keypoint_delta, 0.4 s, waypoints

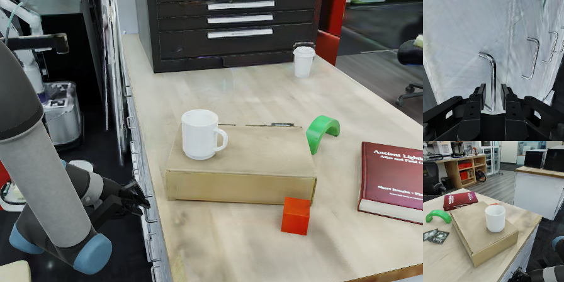R -185 681 769, 57 71 42, -71 68 -18, 23. Camera 574, 0 53 85, 100 0 0

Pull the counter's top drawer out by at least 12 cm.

R502506503483516495515485503
